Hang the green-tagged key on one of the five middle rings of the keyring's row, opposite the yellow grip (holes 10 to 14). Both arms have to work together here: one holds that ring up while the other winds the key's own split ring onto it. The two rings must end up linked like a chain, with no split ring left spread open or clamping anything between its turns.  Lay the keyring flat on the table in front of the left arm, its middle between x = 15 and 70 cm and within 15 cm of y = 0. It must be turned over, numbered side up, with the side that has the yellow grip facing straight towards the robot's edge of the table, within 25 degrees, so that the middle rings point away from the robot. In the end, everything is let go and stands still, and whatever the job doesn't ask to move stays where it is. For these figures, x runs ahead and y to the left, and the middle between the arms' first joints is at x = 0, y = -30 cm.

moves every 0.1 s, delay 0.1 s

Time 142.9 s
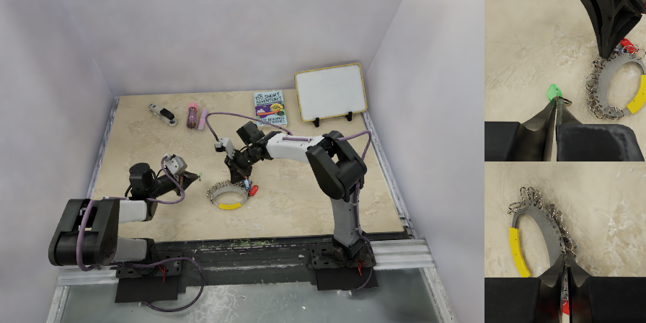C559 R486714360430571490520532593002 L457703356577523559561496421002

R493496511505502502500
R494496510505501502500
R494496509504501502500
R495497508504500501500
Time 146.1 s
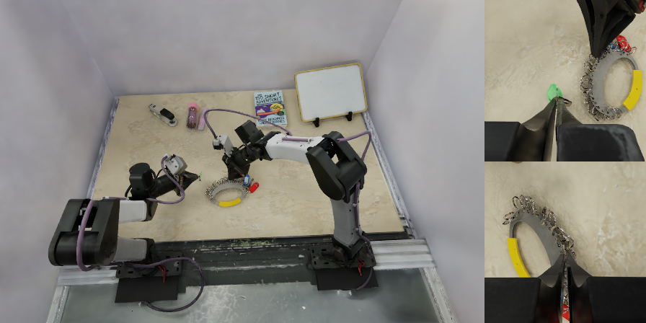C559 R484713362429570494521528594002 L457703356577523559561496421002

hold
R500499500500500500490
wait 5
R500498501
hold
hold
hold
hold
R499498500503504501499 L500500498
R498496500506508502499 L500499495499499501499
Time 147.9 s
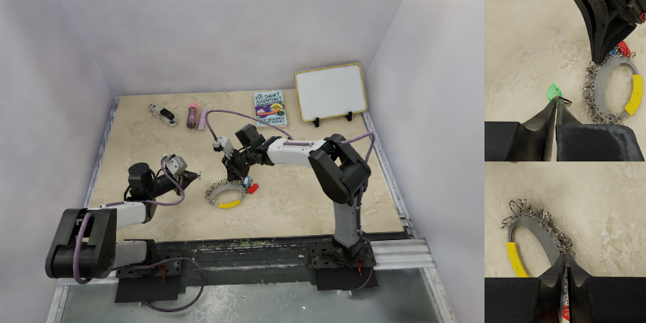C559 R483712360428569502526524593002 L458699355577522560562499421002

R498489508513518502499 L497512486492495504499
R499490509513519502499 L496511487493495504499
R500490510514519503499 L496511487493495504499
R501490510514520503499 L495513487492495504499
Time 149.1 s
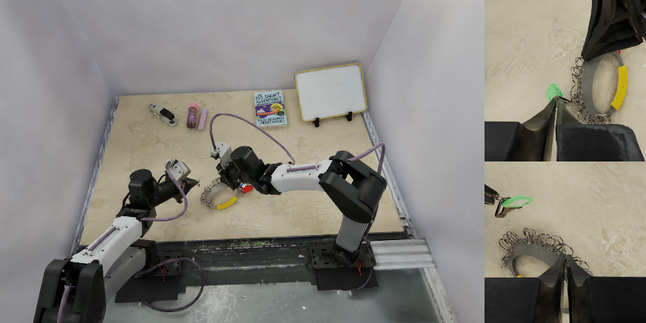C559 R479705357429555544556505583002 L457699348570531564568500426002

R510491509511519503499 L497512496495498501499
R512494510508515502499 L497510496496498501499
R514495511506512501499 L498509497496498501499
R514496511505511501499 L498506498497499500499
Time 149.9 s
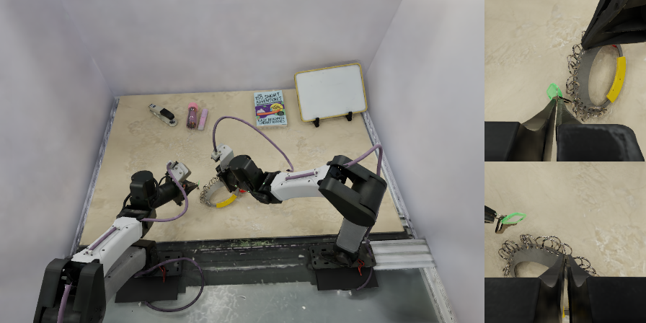C559 R480703358434550557565501576002 L456702347568535564569497428002

R505497505502504500499
R502498503
R500498501
R499498500
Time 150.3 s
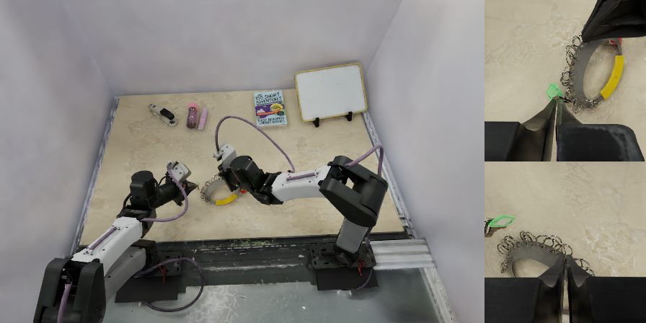C559 R482703360437549560569499573002 L456702347568535564569497428002

R498498499 L501498500
R498498499 L501498500
R498498499
R498498499
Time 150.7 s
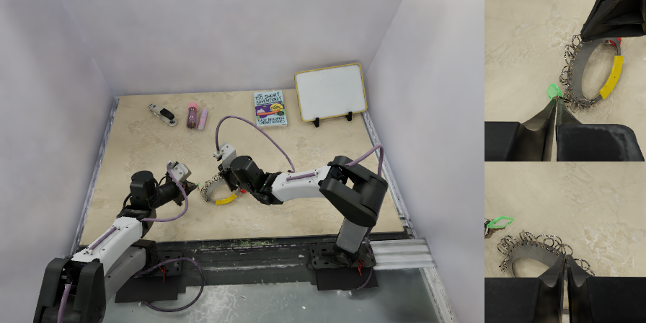C559 R482703360437549561569499573002 L456702347569535564569497427002

R498498499
R498498498
R498499499
R498499498
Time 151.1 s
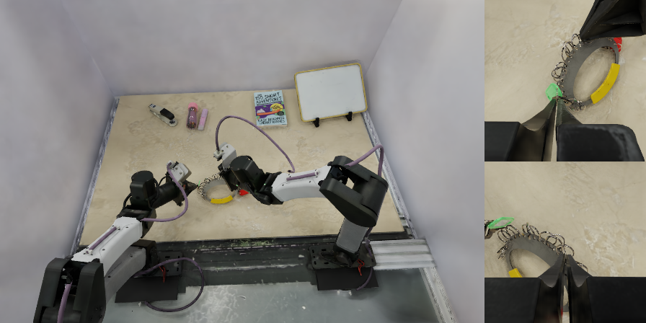C559 R482703360437549561569499573002 L457702347569535563569496427002

R498500499
hold
hold
hold
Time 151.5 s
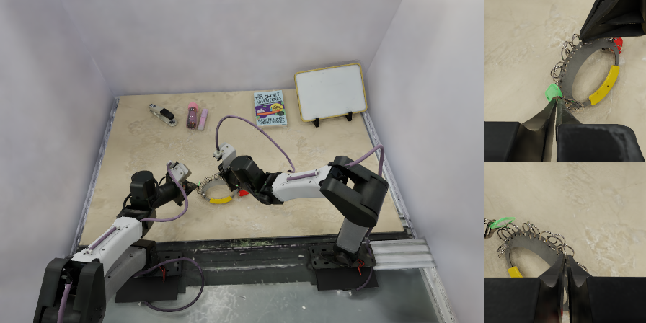C559 R482703359436549560568499573002 L457702347569535563569496427002

hold
hold
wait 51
R496500501501501500499 L492498503
R492500502502502501499 L484497505
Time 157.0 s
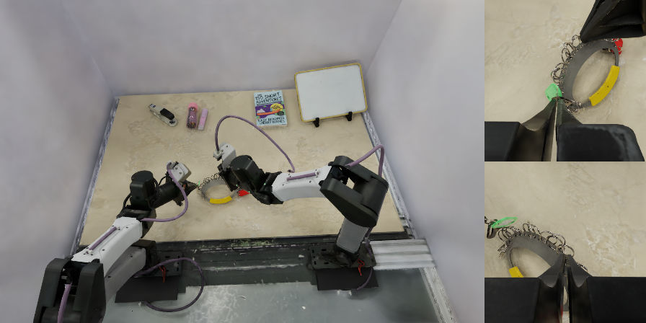C559 R481702359436548560568500573002 L456702347569534564569497428002

R488500504502502501499 L477496506499501501499
R486501504503503502499 L478496504499504502499
R484500504503503503499 L480498500498507502499
R484497505503504504499 L482502497496508502499
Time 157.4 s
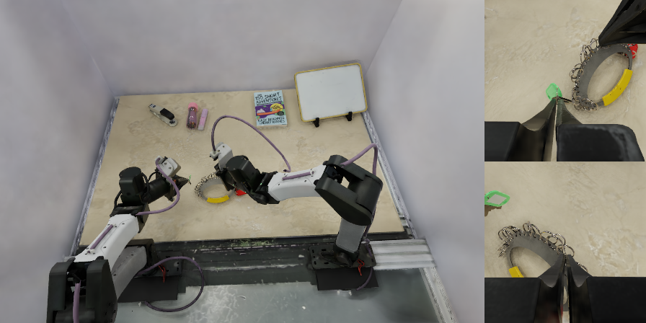C559 R478703360437547561569498572002 L446698351565533568573499431002

R484498505503504504499 L482503496495509501499
R485498505503504504499 L483502496496509501499
R485499505503505504499 L483502496496509500499
R486500505502505503499 L484502494496509500499
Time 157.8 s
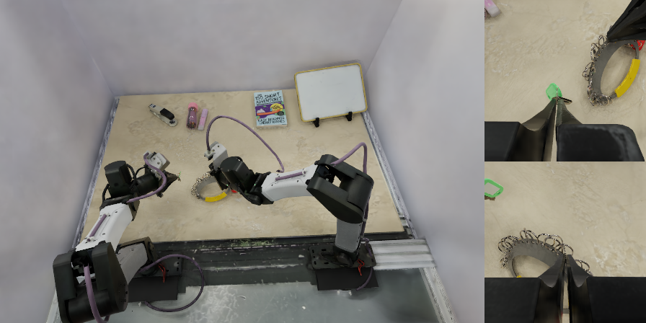C559 R473702362437544564570498571002 L438697354565536567572499431002

R486500505502505503499 L485502494496509499499
R487501504502505503499 L486501494496508499499
R491502503502504502499 L494502492496508498499
R491502503502504502499 L502503489497507497499
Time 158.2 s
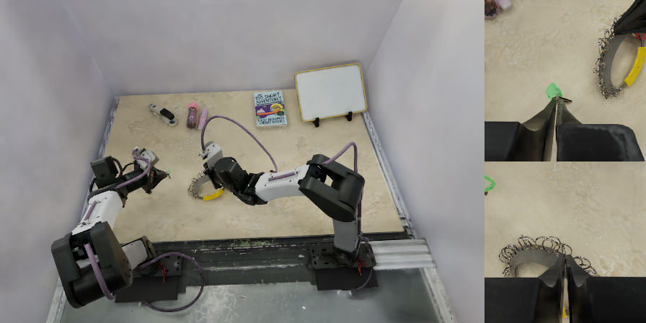C559 R469701363438541567572498569002 L429696356565538565571500429002

R490503503502504502499 L508504488497507496499
R492503502501503502499 L509504489497506496499
R492503502501503502499 L508503491497504496499
R494504502501503501499 L508503492496504496499
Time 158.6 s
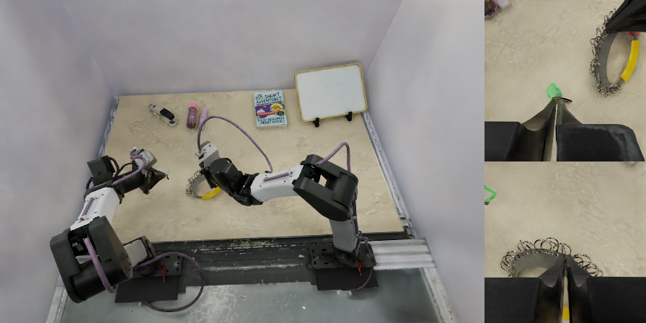C559 R466701363438539568573498568002 L430697354567538563568500427002

R492504502501504502499 L507502493497503497499
R492504502501504502499 L505502495497502497499
R492504501501504501499 L503500497
R492505502501503501499 L502500499
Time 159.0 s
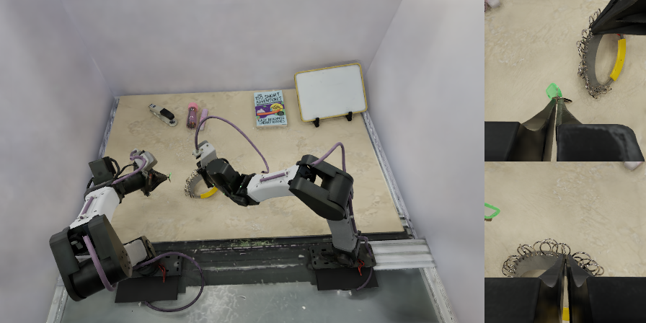C559 R463701364439537570575498566002 L432698352570538561567496425002

R495505501501503501499
R498505500
R500505499
R500505499
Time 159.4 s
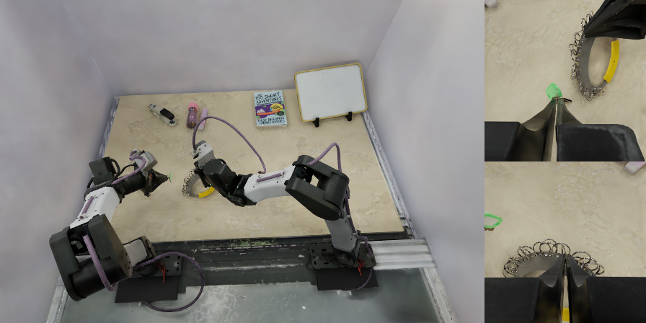C559 R462701365439536571576498565002 L432698352570538560566496425002

R500506499
R500506499
R501506499
R501506498
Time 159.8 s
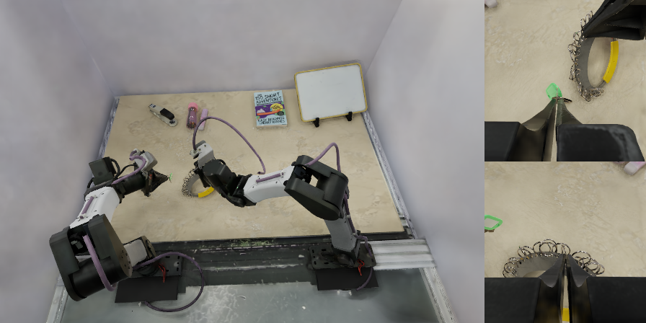C559 R461700365440534572576499565002 L432698352570538560566496425002

R502506498
R502506498
R502506498
R502505498
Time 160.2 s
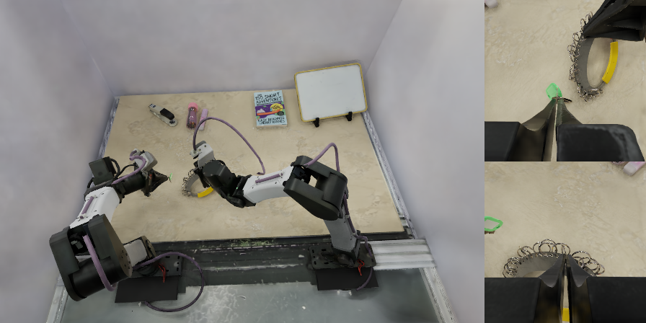C559 R461700365440534572577499564002 L432697352570537560566496425002

R502505498
R502505498
R502505498
R502505498
R502505498
R502505498
R502505498
R502505498
R502505498
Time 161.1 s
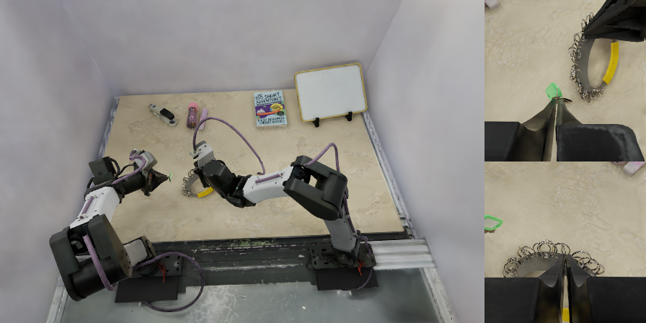C559 R461700365440534572577499564002 L432697353570537561566496425002

R502504499
R502504499
R502504498
R502504499
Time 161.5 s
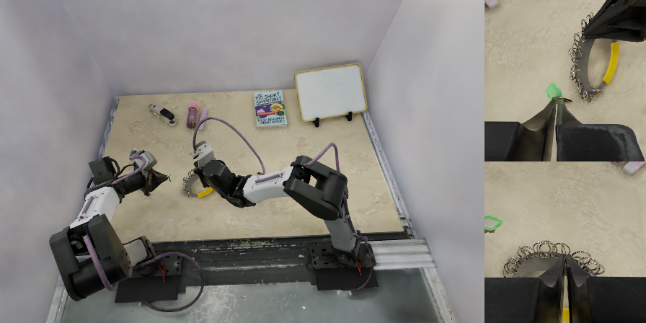C559 R461701365440534572577499564002 L432697353570537561566496425002

R502504499
R502504499
R502504499
R502504499
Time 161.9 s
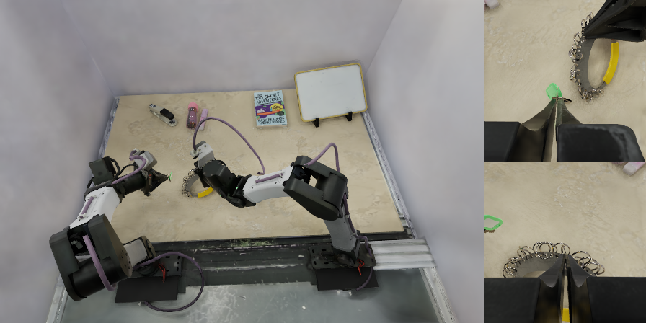C559 R461701365440534572577499564002 L432697353570537561566496425002

R502504499
R501504499
R501504499
R501503499
R501503499
R501501499502500501499 L503498502502500499499
R502500499504500503499 L507497504503500497499
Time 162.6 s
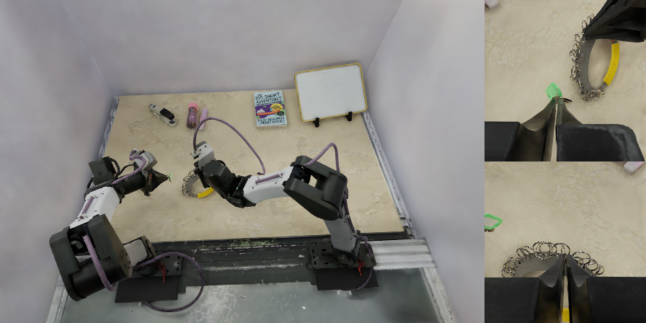C559 R462701365440534572577500564002 L432697353570537561567496426002

R502498499506500504499 L511496505505500495499
R501496499508500505499 L515497504505501493499
R499492500510500506499 L516498502505501492499
R498489501512500507499 L517495502506501492499
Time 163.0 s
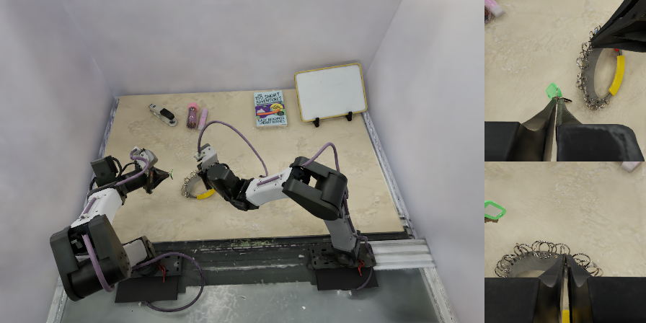C559 R464702364439530573577500564002 L434697355570533563568497426002

R497488501512500507499 L516494502506502492499
R497487502511500507499 L516494501506502492499
R497487502510500506499 L514493501506502493499
R498487503510501506499 L514496500505502493499
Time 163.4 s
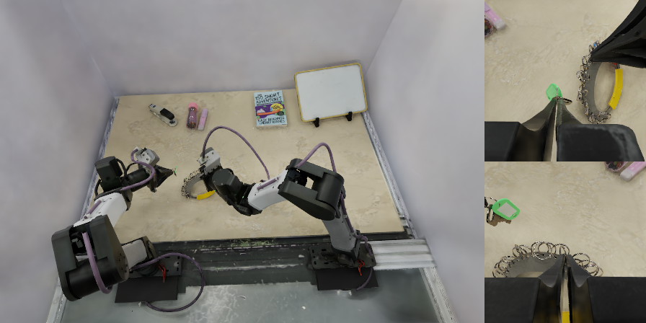C559 R464702363437522574576501565002 L437695358572525565568497426002

R498487503510501506499 L513497499504502493499
R498486503510501506499 L513499499503502494499
R499487504509501505499 L510500498502502495499
R499487504507502504499 L508500496502502497499
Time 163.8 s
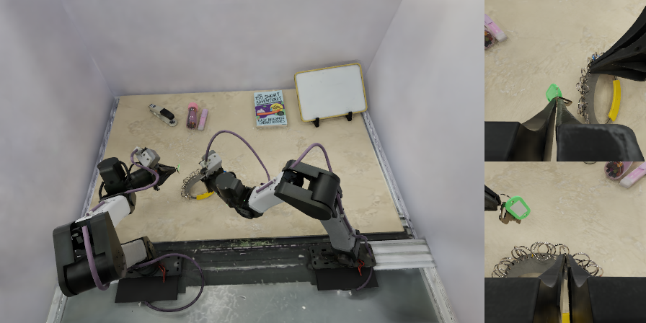C559 R463701363435515575576500566002 L439693359573519566567497426002

R499488505506502503499 L505502495
R499488505505502502499 L505504493
R499488505505502502499 L505505492
R500489505504502502499 L505506492
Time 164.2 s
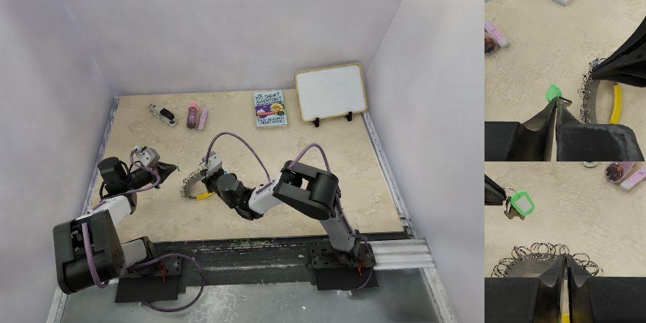C559 R463701363435514575575499566002 L440692360573517566567498426002

R500490505504502503499 L505505493
R500490505503502503499 L503502496
R499490504502502503499 L502500498
R499491503501501503499
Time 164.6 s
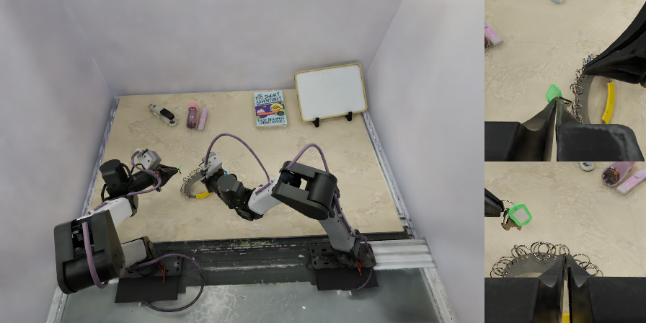C559 R464701364436512576576497565002 L441694358574517565566496425002

R498491502500501503499
R497492501500500503499
R497492501500500503499
R497492501500500503499
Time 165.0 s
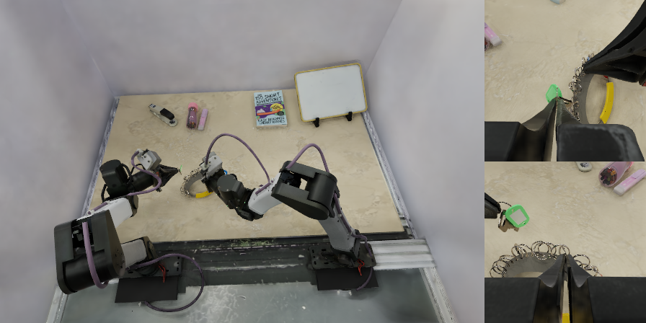C559 R464701364437512576577497564002 L441694358574517565566496425002

R497492501500500503499
R497492501500500503499
R497492501
R497493501
R497493501
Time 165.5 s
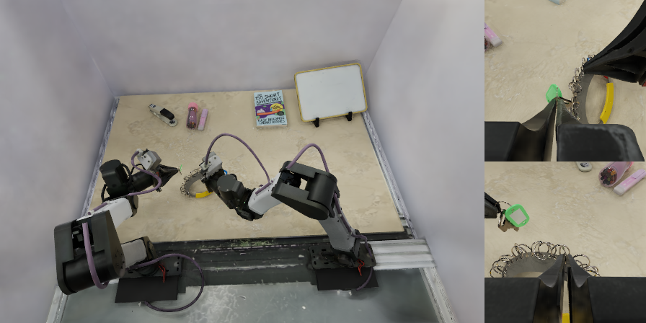C559 R464700364437512576577497564002 L441693358574517565566497425002

R498493501
R499495500
R499496500
R499496500
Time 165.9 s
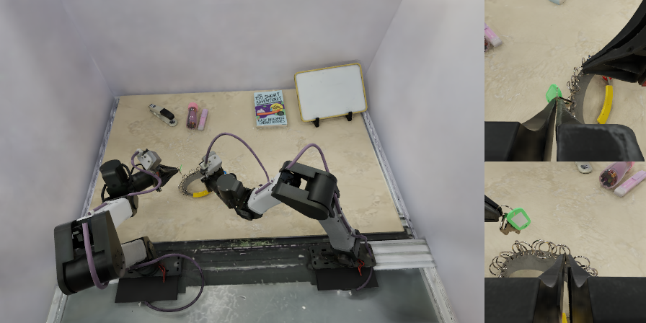C559 R463700364437511576577498564002 L441693358574517565566497425002

R500496500
R500496500
R500496500
R500496500
R500496500 L502498500495494501499
R500496500 L505496500490489503499
R500497500 L506494500485483504499
